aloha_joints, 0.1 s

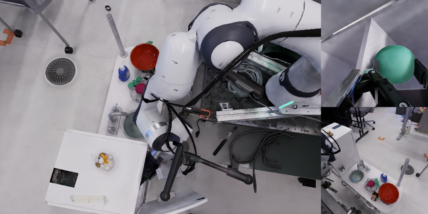R joints 1 74 33 -99 148 149 -91, 491 456 202, 44 75 -50, 59 18 79, 54. Camera 396 396 1221, 6 -26 -96, -98 -21 0
[0.014, 1.287, 0.584, -1.733, 2.577, 2.593, -1.595, 0.61]

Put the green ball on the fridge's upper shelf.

[0.014, 1.262, 0.586, -1.755, 2.588, 2.606, -1.601, 0.16]
